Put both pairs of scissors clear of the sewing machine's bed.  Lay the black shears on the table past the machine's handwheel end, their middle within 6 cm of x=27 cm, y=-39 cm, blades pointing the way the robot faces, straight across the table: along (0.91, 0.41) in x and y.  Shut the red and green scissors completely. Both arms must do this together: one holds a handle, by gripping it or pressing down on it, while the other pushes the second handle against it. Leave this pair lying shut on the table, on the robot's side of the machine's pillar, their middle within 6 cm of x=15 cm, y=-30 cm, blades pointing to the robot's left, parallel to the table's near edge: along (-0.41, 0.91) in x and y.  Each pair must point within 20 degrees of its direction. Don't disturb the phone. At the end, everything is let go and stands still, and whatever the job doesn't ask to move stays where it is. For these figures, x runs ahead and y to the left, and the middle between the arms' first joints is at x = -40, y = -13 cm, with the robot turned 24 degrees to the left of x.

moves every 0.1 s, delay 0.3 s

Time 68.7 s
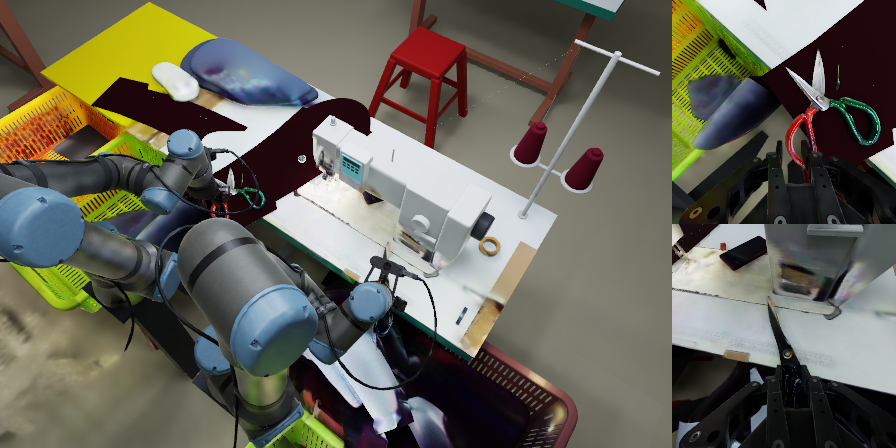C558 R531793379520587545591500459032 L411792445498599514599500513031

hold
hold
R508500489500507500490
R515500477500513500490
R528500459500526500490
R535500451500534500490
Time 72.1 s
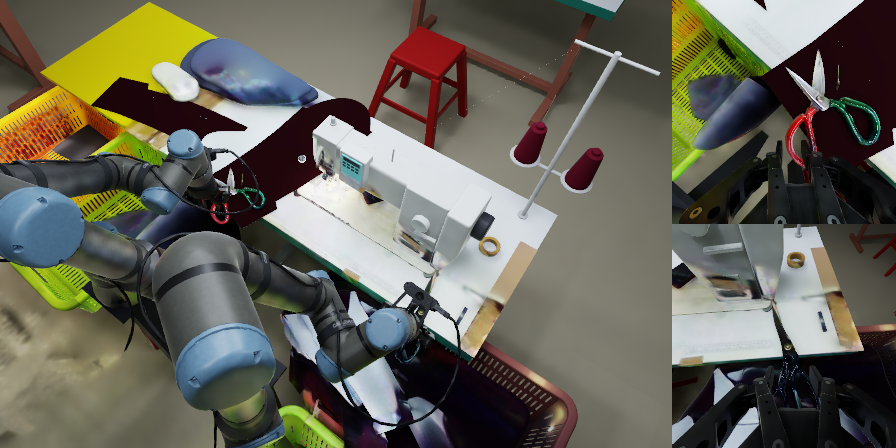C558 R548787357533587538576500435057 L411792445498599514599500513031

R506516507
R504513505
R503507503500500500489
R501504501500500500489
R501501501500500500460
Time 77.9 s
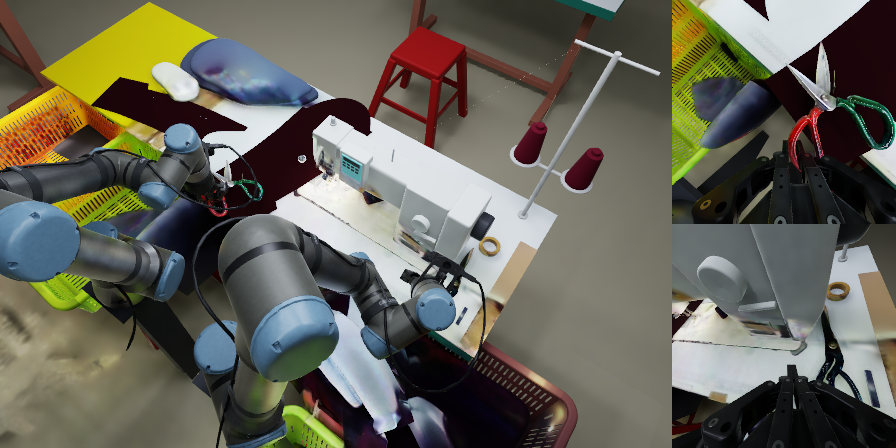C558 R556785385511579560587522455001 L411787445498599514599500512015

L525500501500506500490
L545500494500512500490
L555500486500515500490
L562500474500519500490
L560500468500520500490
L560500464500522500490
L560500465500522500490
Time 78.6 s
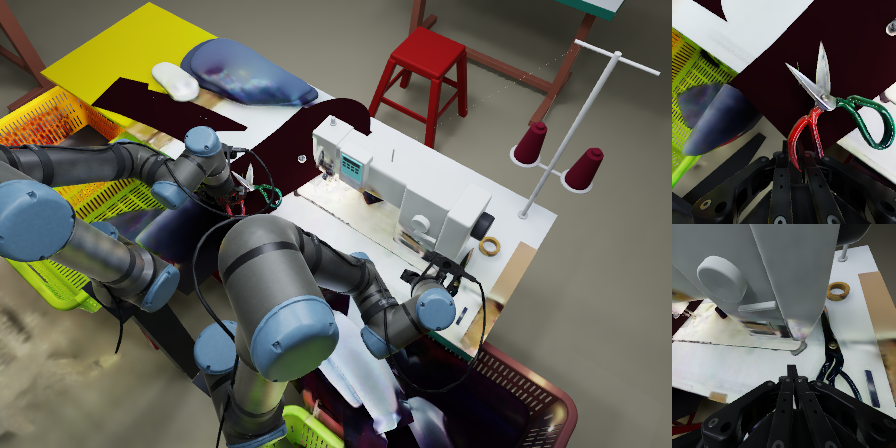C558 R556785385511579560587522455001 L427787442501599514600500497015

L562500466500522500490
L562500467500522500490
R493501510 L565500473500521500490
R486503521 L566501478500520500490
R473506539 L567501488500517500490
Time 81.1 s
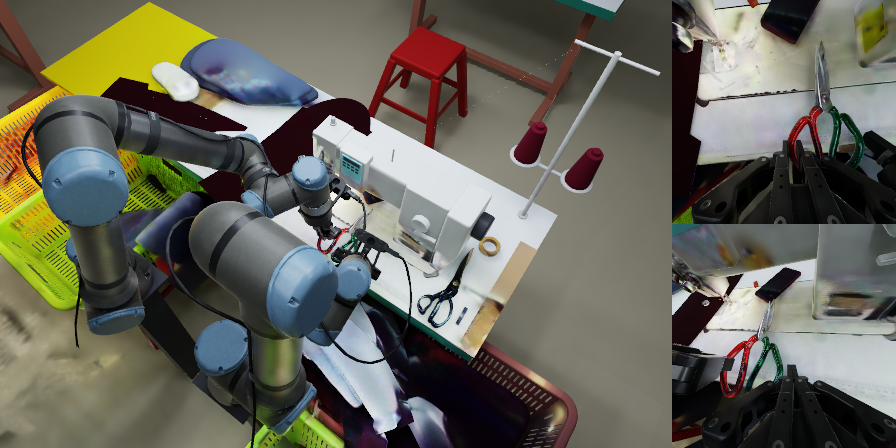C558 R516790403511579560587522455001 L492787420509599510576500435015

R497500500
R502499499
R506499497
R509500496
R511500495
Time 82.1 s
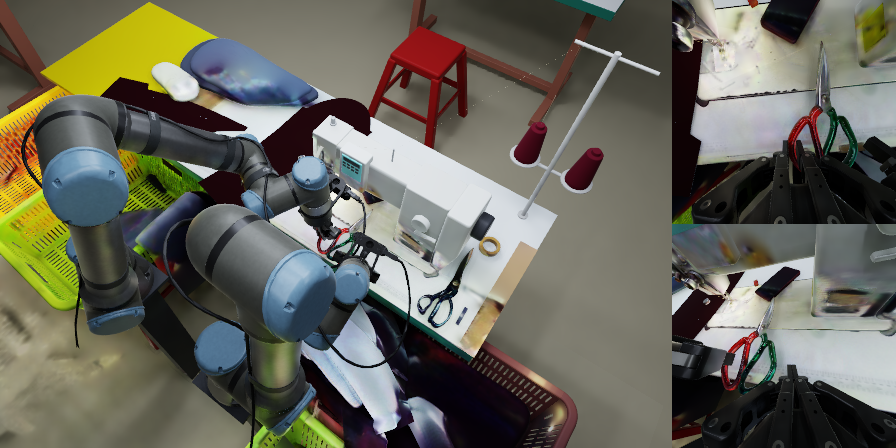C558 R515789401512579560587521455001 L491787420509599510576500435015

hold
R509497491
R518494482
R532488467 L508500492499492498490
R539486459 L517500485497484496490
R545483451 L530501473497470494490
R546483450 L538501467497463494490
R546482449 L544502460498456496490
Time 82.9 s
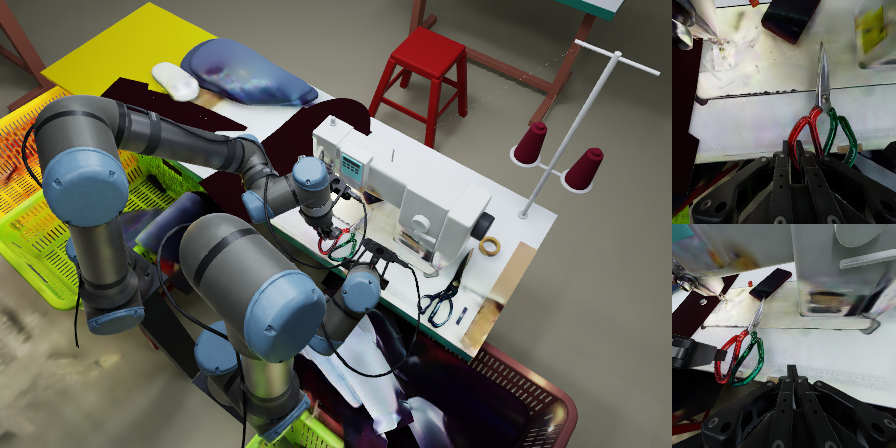C558 R523787393511579560587522455001 L493787418510599510579499439015

R546482449 L544501461499455498490
R545483449500500499514 L544502460500454500490
R546483449500500499511 L544502460500454500490
R546484449500500500523 L544502460500454501490
R547483449500500500511 L543502460500454501490
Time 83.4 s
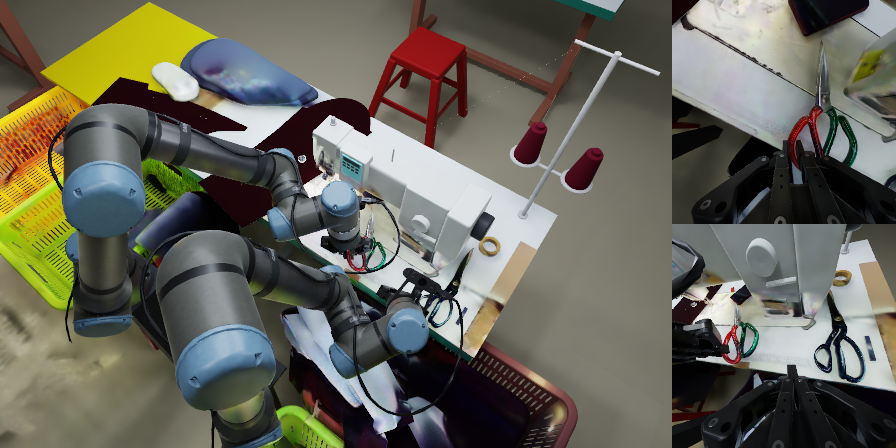C558 R541780373511579560587522455001 L509788404510599512599491489015

R546483449500500500526 L543502461500454501490
R547483449500500500516 L543503461499455501490
R546484450501500500529 L532513471496466504490
R546484450501500500518 L521523479494477506490
R538487458500500500522 L506525492495490505490
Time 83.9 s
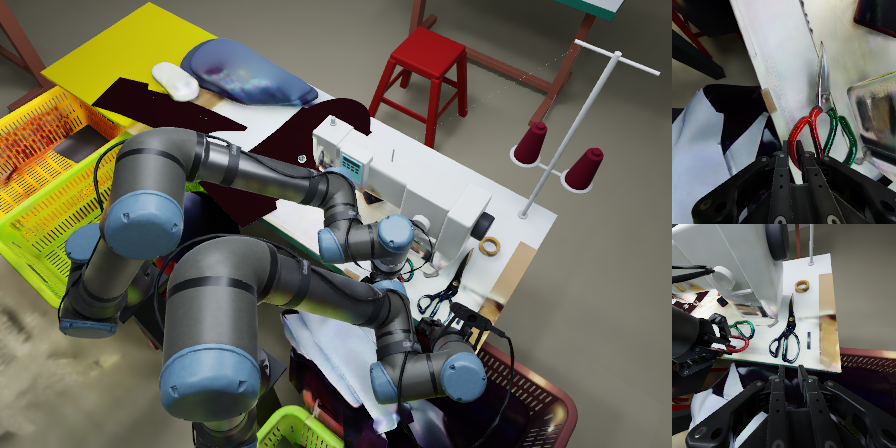C558 R564772347512579560587521455029 L531788384498599516577492563015

R532489465500500500511 L503519498497495502490
R516495482500500500508 L498510501
R507498492 L499506501
L499502501
hold
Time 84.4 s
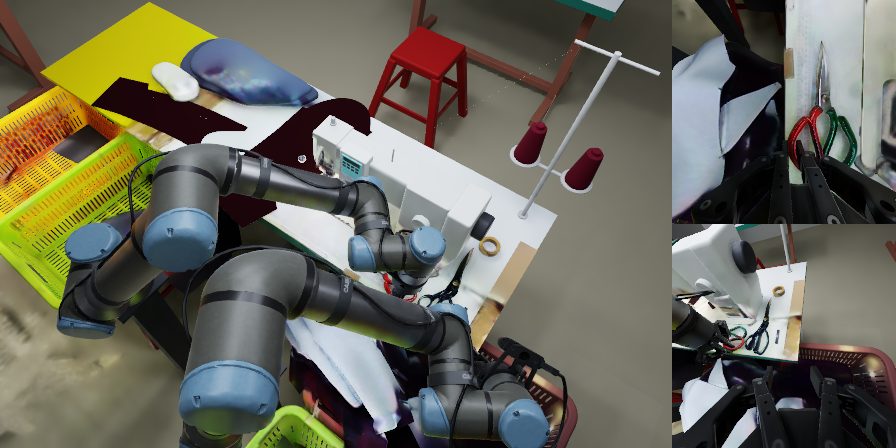C558 R582765328512579560587521455060 L539795377489599508557500582015

L499501501500500501516
L499501501500500501516
L499501501500500500516
L500501501501500500506
L501489499
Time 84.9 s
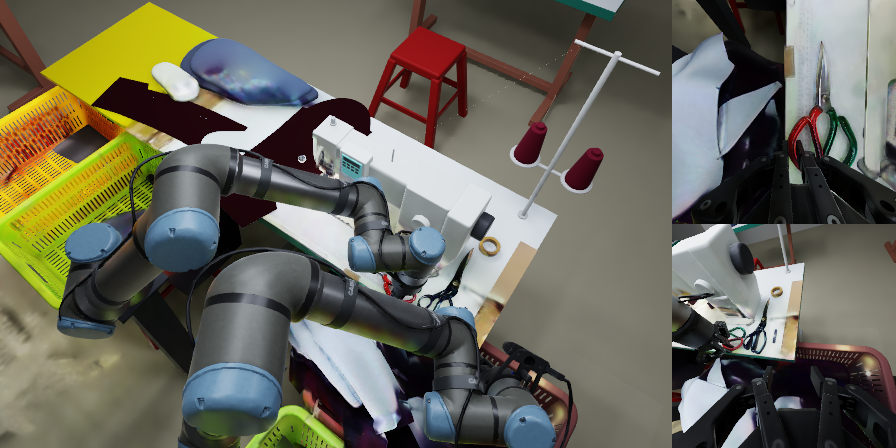C558 R582765327512579560587521455060 L538796377489599507557500582019

L503475498
L496460493500500500527
L489449491500500499527
L483451490500500499529
L482460491499500500515
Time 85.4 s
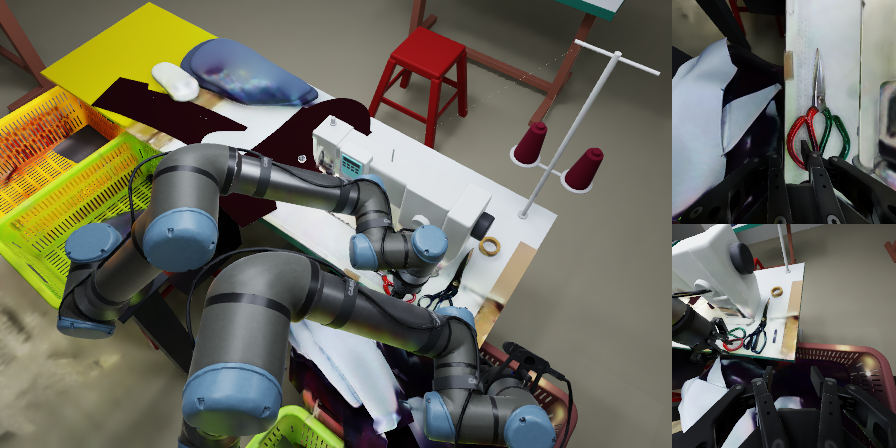C558 R582765327512579560587521455060 L538794377488599508557500582030

L488479494
L494490496
L499499498
hold
hold
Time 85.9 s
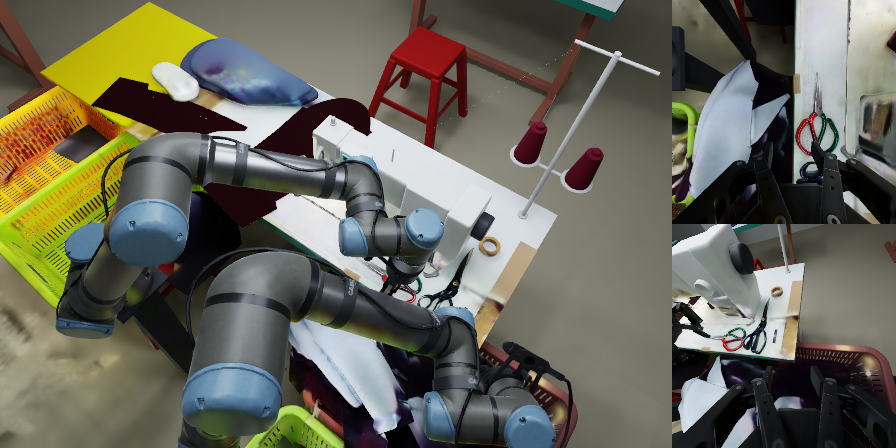C558 R582765327512579560587521455060 L533775374488599507557501582060

hold
hold
hold
hold
hold
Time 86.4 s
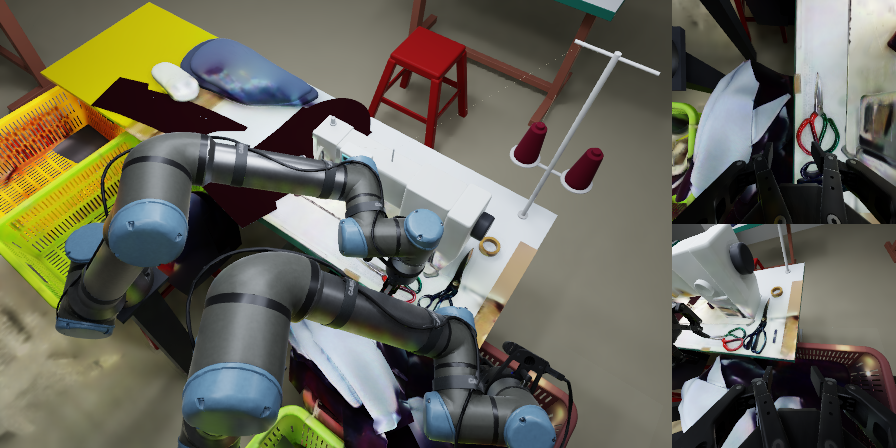C558 R582765327512579560587521455060 L533775374488599507557501582060

hold
hold
hold
hold
hold
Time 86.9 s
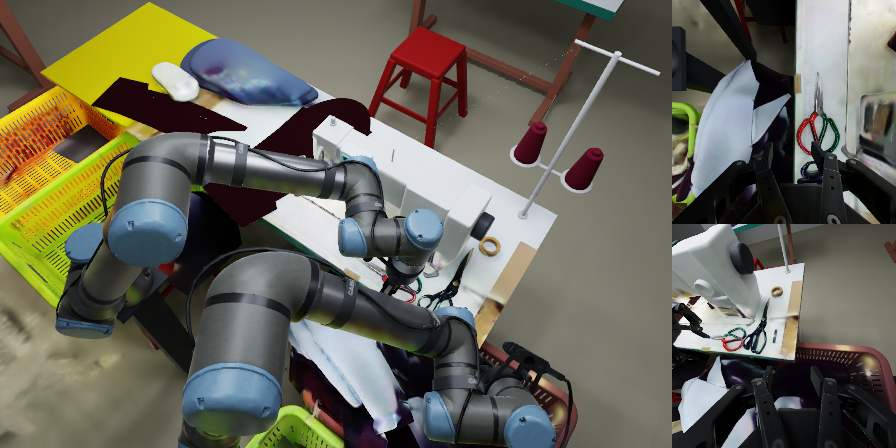C558 R582765327512579560587521455060 L533775374488599507557501582060

hold
hold
hold
hold
hold
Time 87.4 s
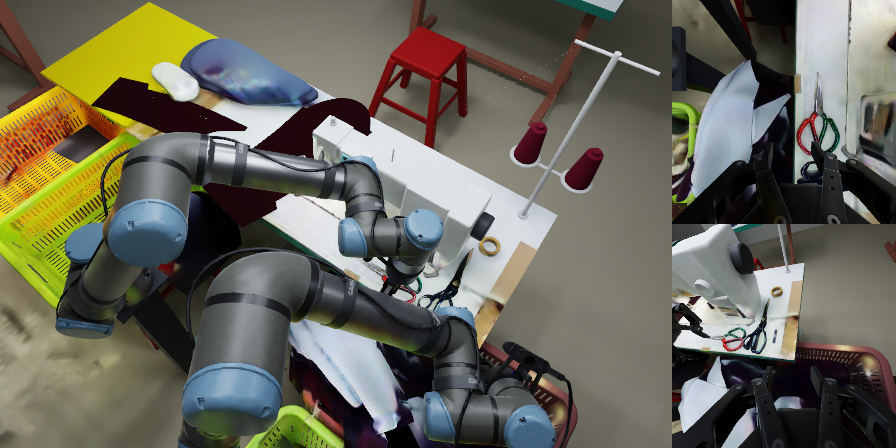C558 R582765327512579560587521455060 L533775374488599507557501582060

done
